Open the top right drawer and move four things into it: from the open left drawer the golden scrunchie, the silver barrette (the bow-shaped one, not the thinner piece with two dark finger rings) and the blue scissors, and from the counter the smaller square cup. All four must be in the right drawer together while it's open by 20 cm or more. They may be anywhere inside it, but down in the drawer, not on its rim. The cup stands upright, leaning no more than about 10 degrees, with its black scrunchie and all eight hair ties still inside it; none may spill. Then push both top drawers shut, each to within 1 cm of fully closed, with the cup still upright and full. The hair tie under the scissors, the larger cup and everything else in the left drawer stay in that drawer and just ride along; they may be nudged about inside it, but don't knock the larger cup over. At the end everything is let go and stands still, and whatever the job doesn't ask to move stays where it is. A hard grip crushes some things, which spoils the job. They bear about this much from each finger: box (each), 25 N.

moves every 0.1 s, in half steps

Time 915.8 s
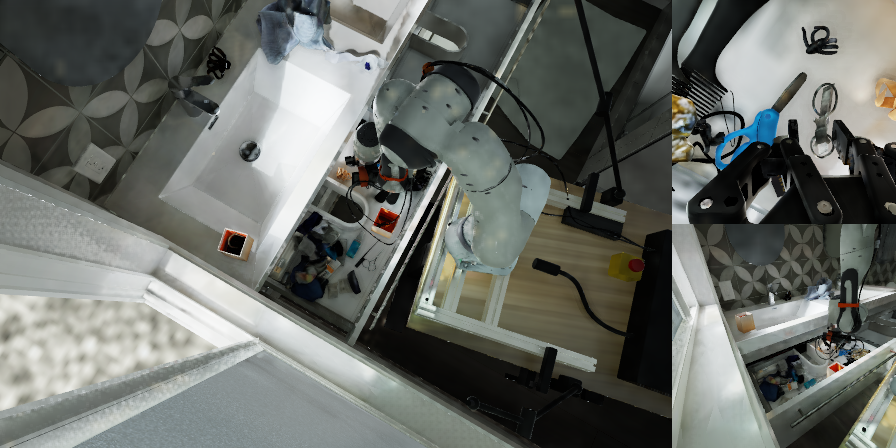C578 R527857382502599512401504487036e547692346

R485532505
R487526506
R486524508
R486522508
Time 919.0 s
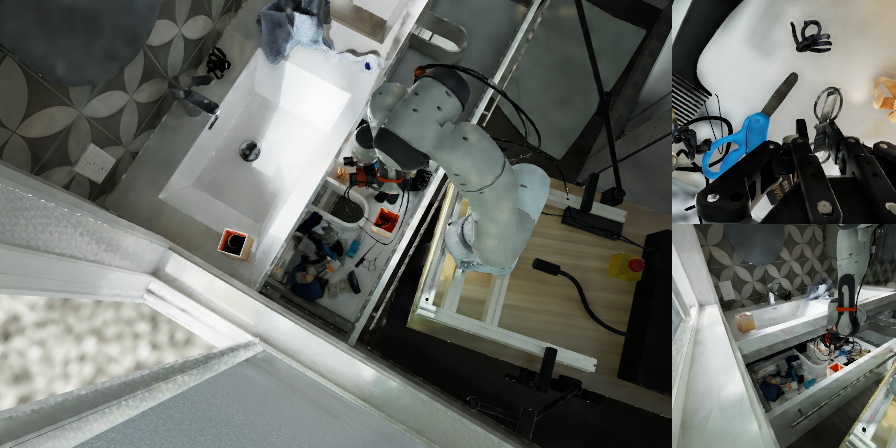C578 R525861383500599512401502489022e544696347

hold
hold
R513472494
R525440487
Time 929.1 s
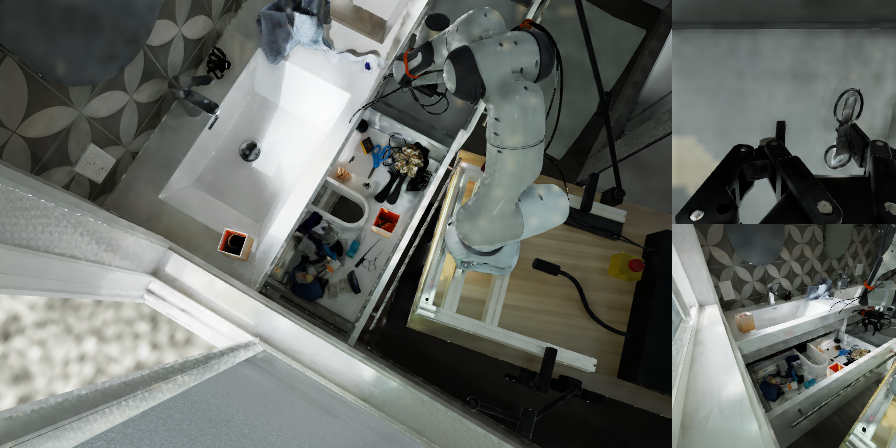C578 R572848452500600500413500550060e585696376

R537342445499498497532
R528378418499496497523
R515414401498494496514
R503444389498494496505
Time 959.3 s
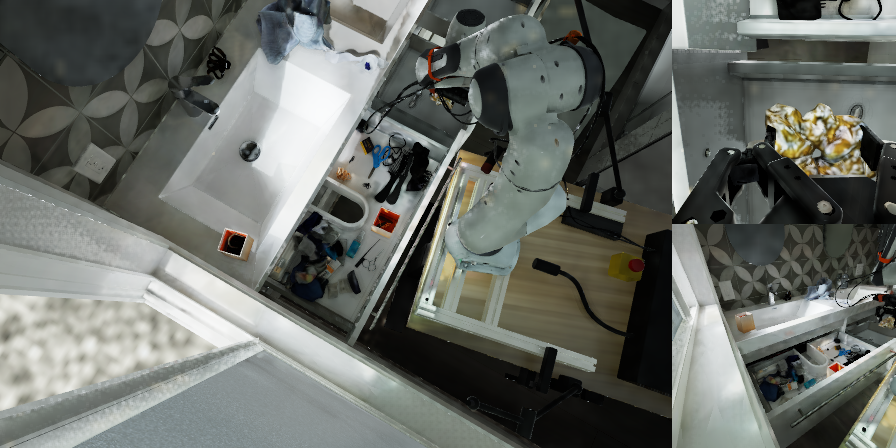C578 R588820425503599490412507547071e588671350

R553514589
R552516594
R557514602
R549516587499500497490
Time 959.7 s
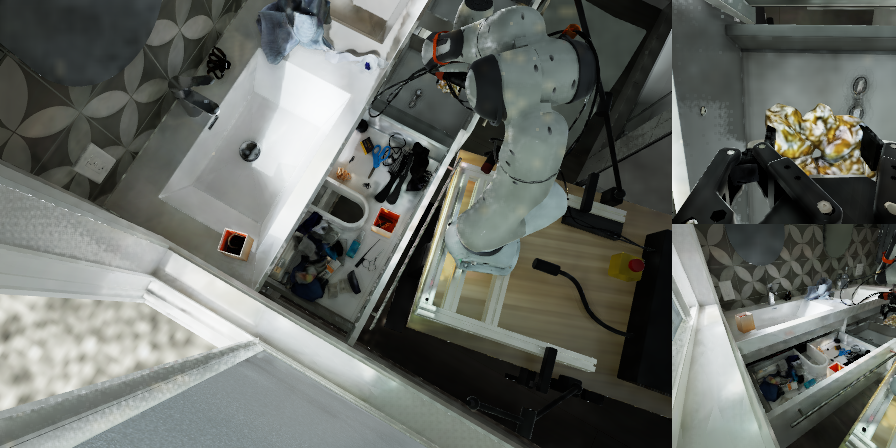C578 R593820434503599490412507547071e588674355

R553518589
R553520592
R559520603
R551520588499500497490
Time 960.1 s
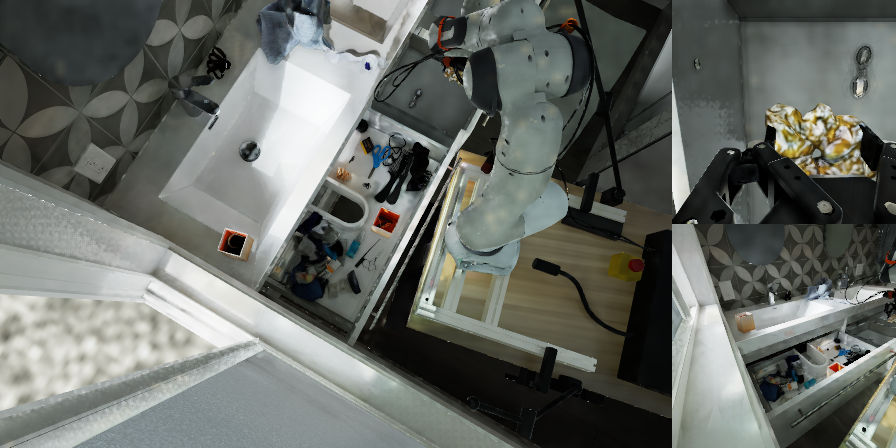C578 R600820446503599490413507548071e589679362

R552536587
R551552584
R553564589497500498490
R543560574
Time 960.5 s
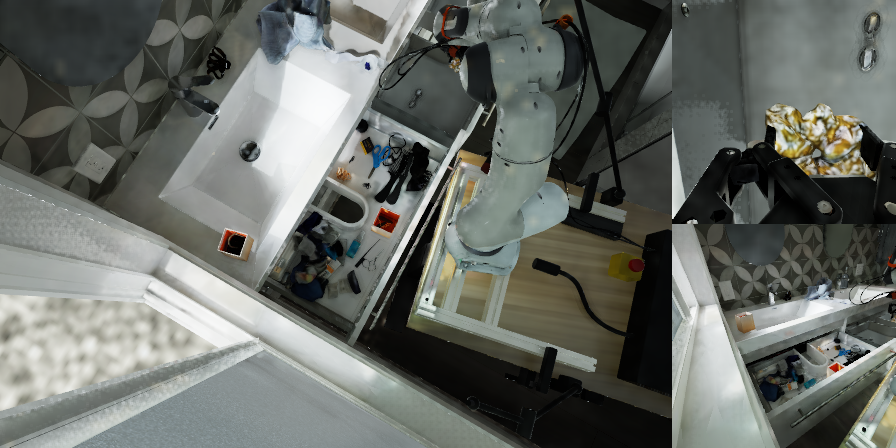C578 R605824456504599490413508549071e590686369

R535576562
R524592548
R520606543
R519592538
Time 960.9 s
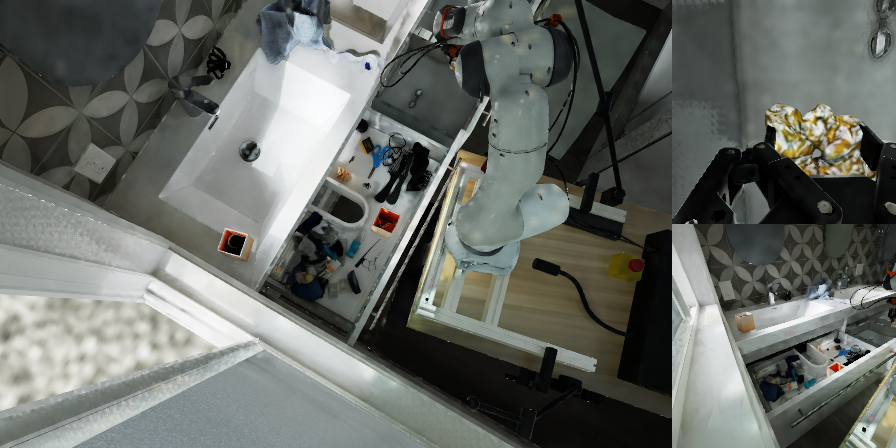C578 R608834459503599488413509549071e590694376

R518596535
R516596531
R514596530
R514592527
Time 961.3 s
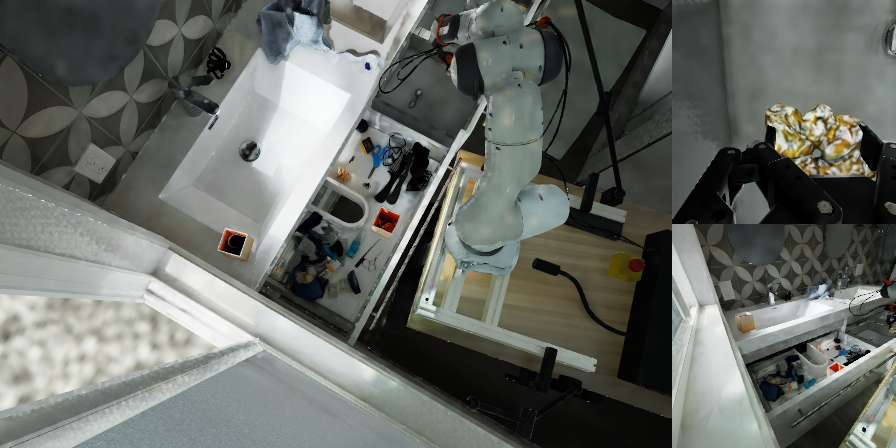C578 R608846460504599487413510549071e590702381

R515572526
R515562526
R515554526
R515550526
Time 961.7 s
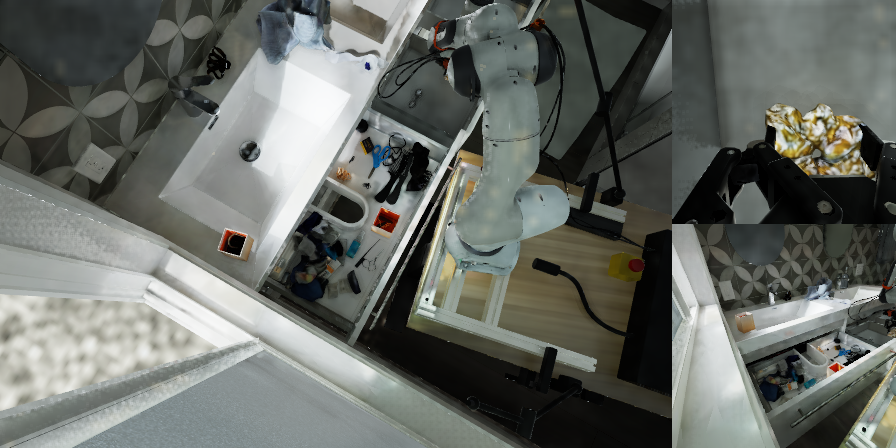C578 R608852461504599487413510549071e590707383

R516548524
R514546523
R515544521
R513542520
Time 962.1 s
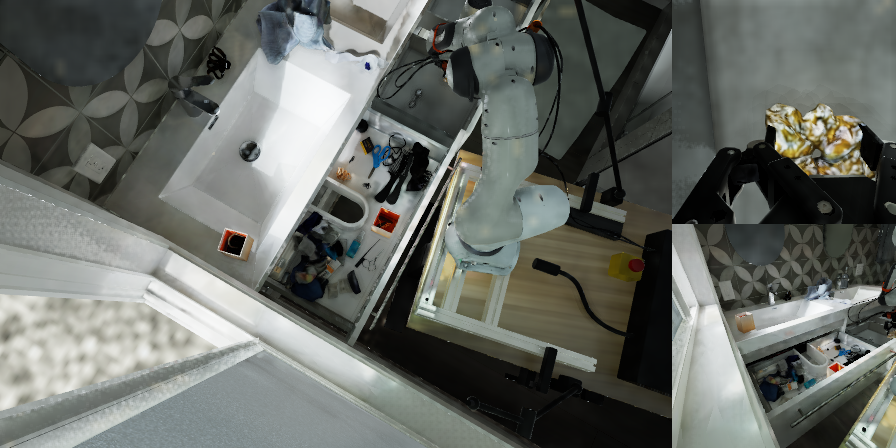C578 R608856461504599487413510549071e590710384

R513542520
R513538520
R513532520
R513526520
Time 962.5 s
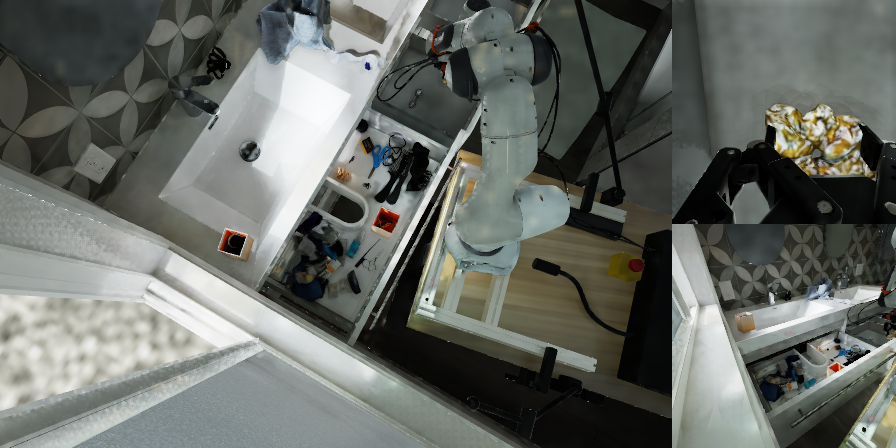C578 R608858461504599487413510549071e590712385

R513522520
R514520518
R512520515
R508516510
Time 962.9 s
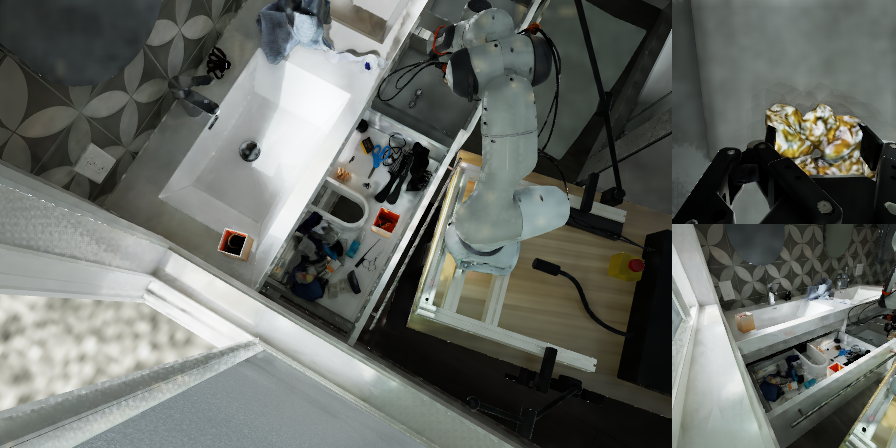C578 R610860463504599489413509548071e591714386

R503508507
hold
hold
hold
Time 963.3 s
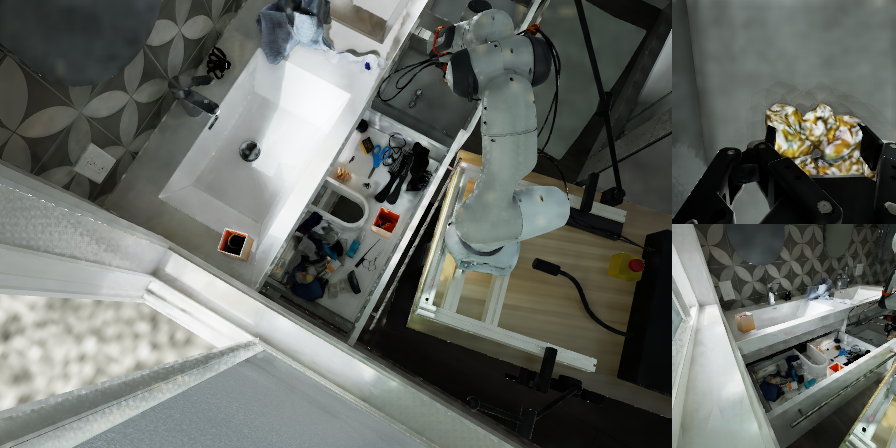C578 R610861464504599489413509548071e592715386

R500498496
R500498496
R500498496
R500498496
R500498496
R500498496
R500498496
R500498496
R500498496
R500498496
R500498496
R500498496
R500498496
R500498496
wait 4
R500496500500500500518
R500496500500500500518
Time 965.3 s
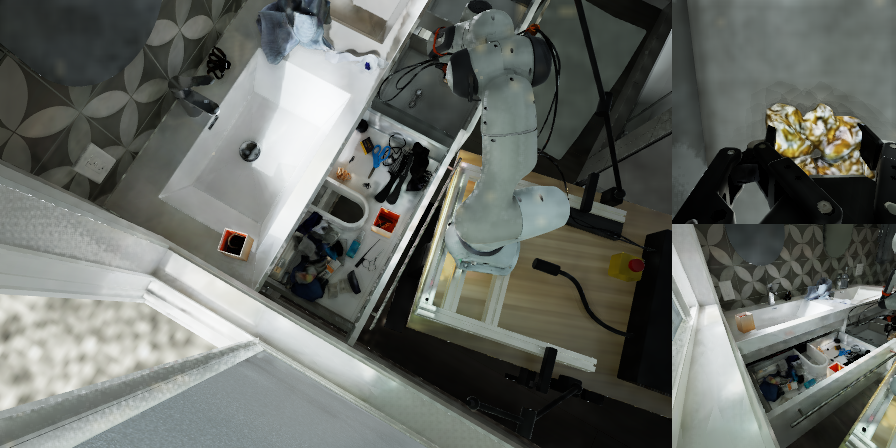C578 R610862464504599489413509548074e592715386

R500496500500500500518
R500498500500500500512
hold
hold
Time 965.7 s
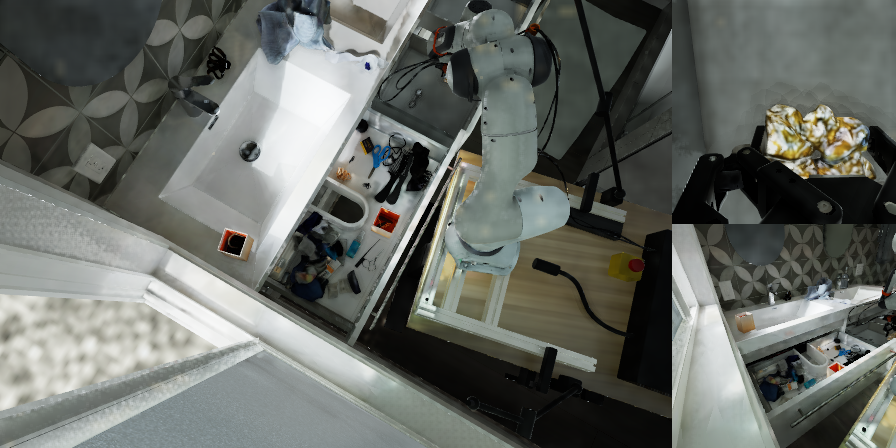C578 R610861463504599489413509548088e592715386

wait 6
R500466500
R500434500
R498390499500500500460
R497360493500500500460
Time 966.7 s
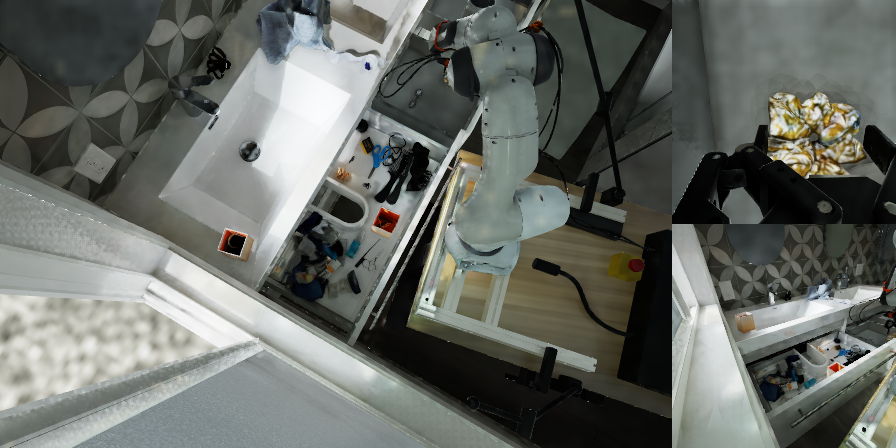C578 R610853465504599490413509549080e591709384

R490344482499500502463
R483342471497500501473
R466380448497500501482
R454418431498500499492
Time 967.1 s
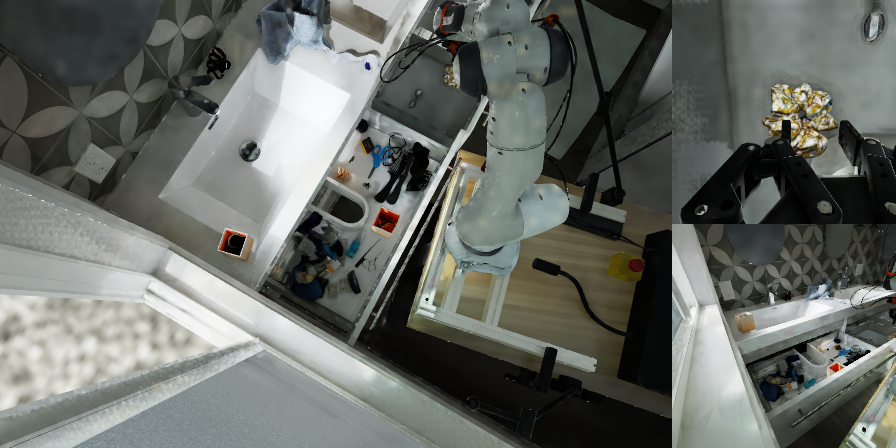C578 R607831463502600491413506549047e590695376

R444450420
R440476415499502497500
R439486420505504496500
R441492425505504496500
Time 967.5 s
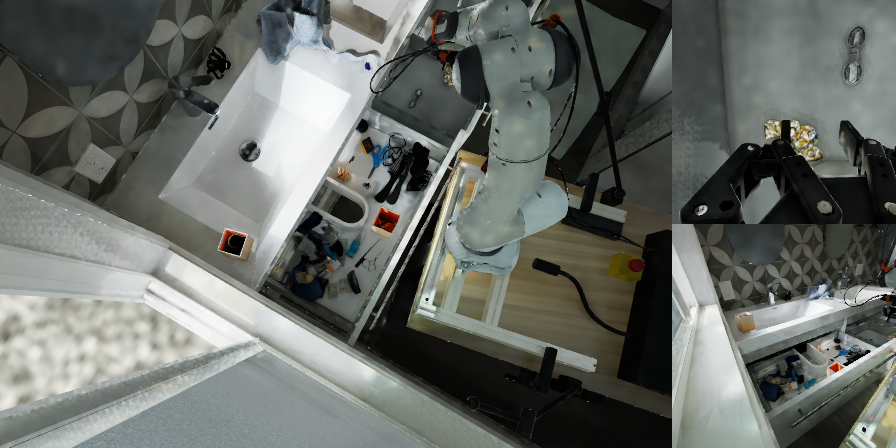C578 R596828452501599490413506548048e586686368

R460492447505504496500
R459490448507504497500
R456488449507504497500
R447488441507504497500
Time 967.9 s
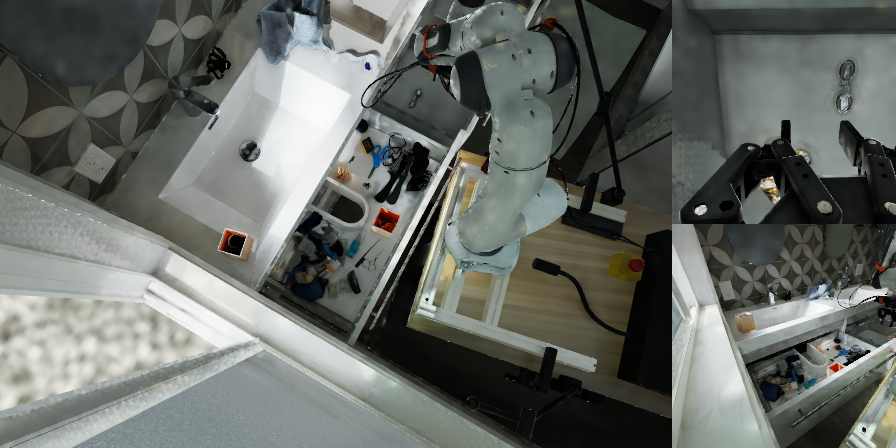C578 R589828442502600491413506549048e584681363

R458488457506504499500
R454488457507504500500
R450488455507504500500
R441490447507504500500
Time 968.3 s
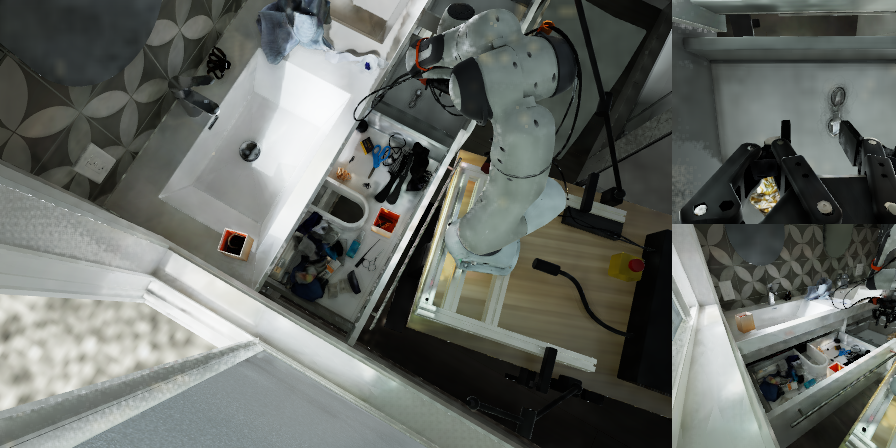C578 R582827434502600492413505549048e582678358

R450490459507504500500
R447490457507504500500
R444488453507504500500
R439488447506504501500
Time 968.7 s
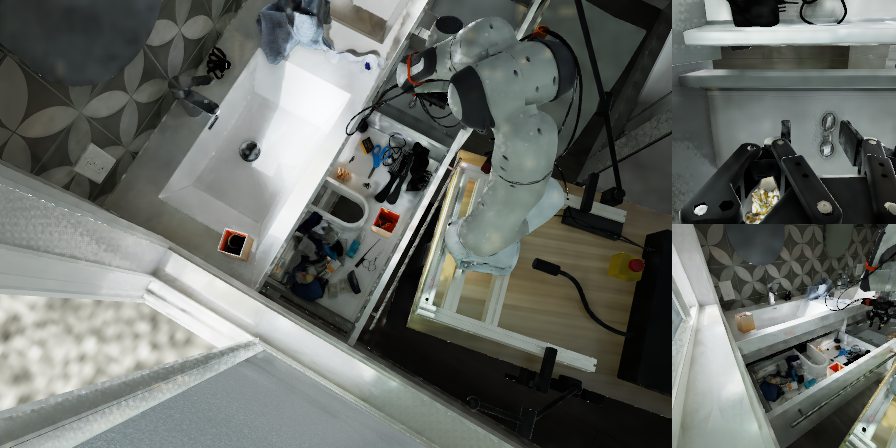C578 R574827425502600493413505550048e580675353

R451488462506504501500
R447488460506504501500
R444488458509506501500
R435488450509506501500
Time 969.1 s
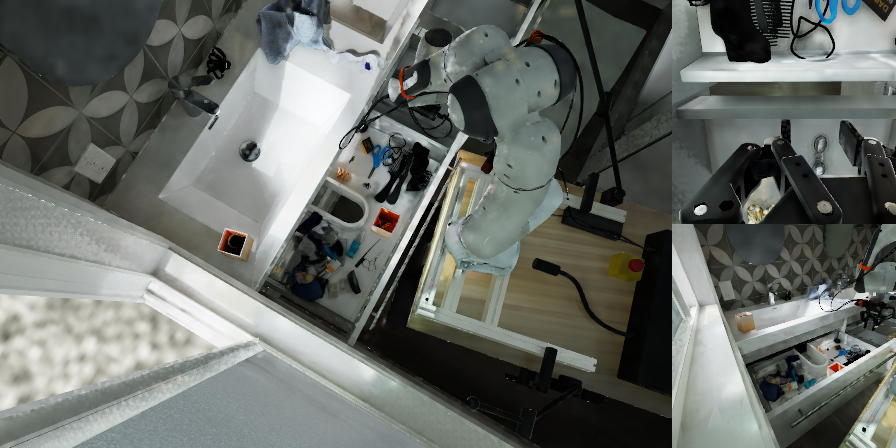C578 R566827417501600495414504550048e578672349

R448488463508504503500
R444488461506504501500
R443488460508504503500
R433490453508506503500
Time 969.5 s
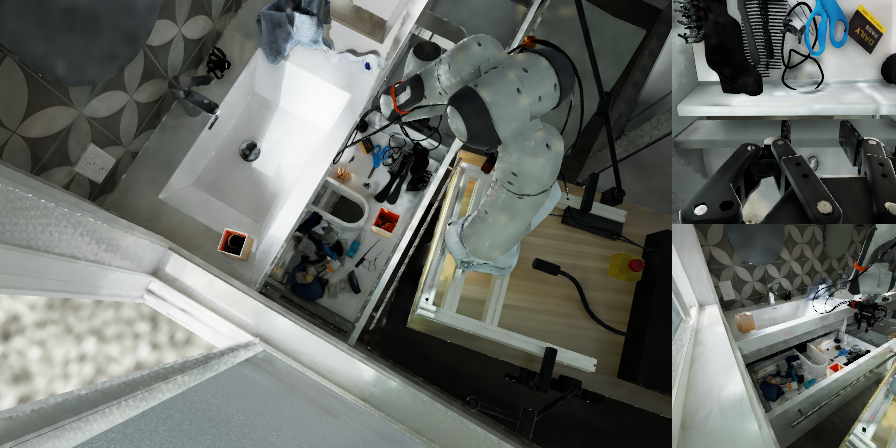C578 R558827409501600496414503551048e577671344

R444490465506504501500
R444504465505504503500
R442520468501504506500
R437532465500506507500
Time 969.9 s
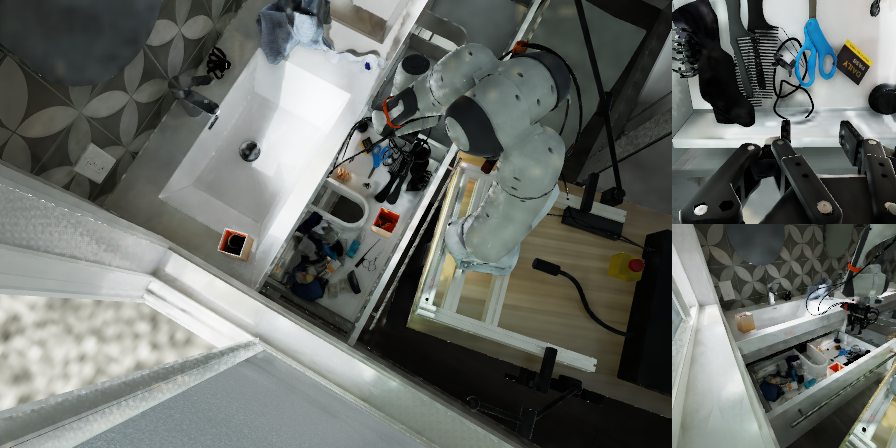C578 R550828401499600496414501551048e575670342

R443556478497506508500
R457574494496504507500
R470582510494502506500
R478578524494502506500
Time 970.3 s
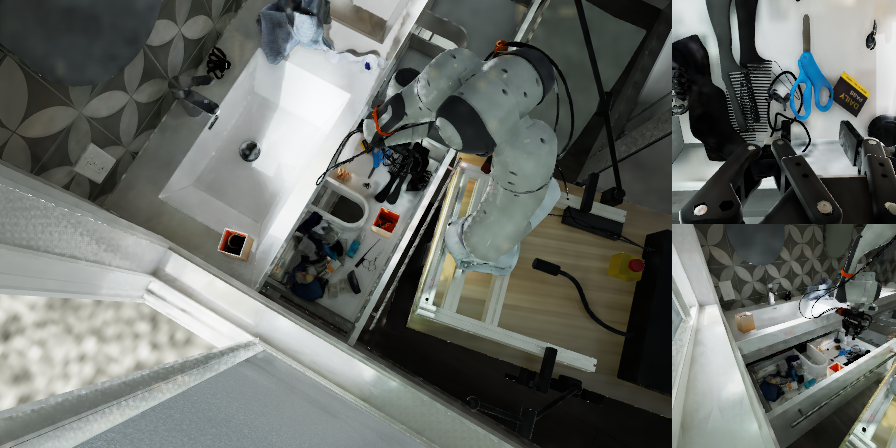C578 R545836394497600493415501552048e571674345

R478560531497502505500
R476552535499502506500
R474546534497500508500
R475542532497500508500
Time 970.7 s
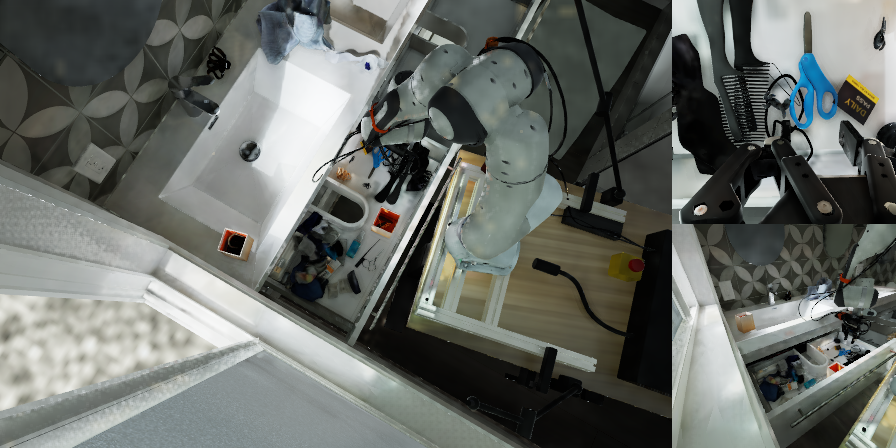C578 R545842395495599491415501552048e569678351

R477538533499502506500
R478536531499502506500
R478536528
R476534527
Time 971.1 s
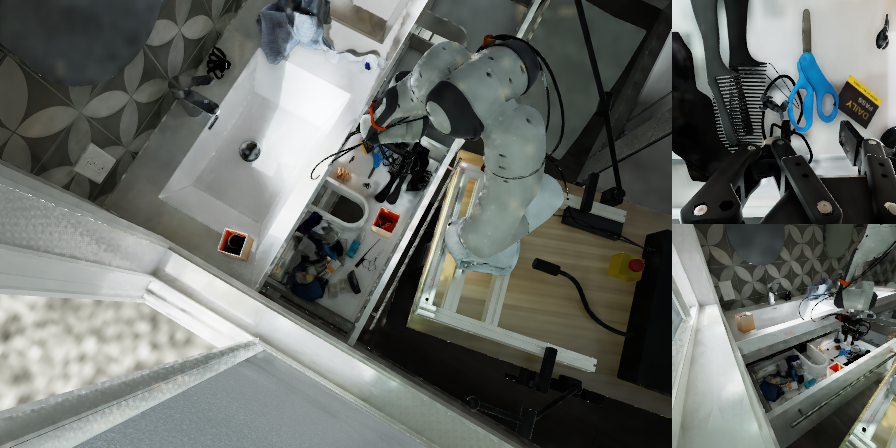C578 R544845396494599489415501552048e569681355

R478534528499502506500
R478528528
R480522528
R480518528
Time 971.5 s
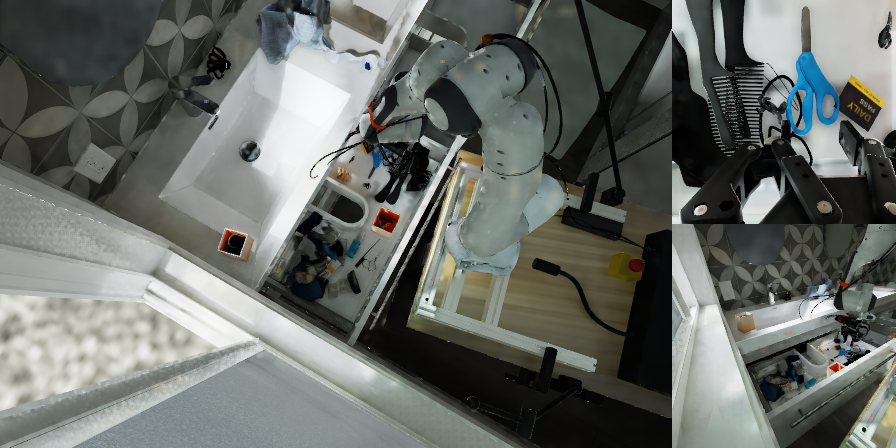C578 R544848396494599488415501552048e569683357

R480516525
R478514524
R479514522
R485512521
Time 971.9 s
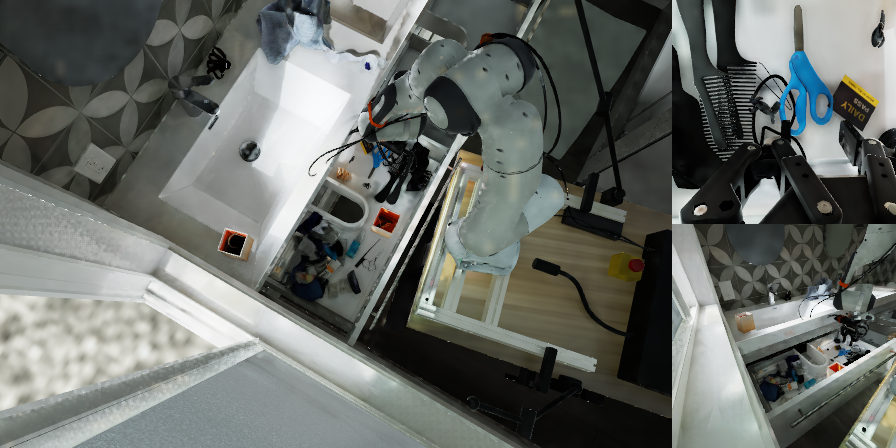C578 R543848397493599488415500553048e569683358

R490510515
R496506510
hold
hold
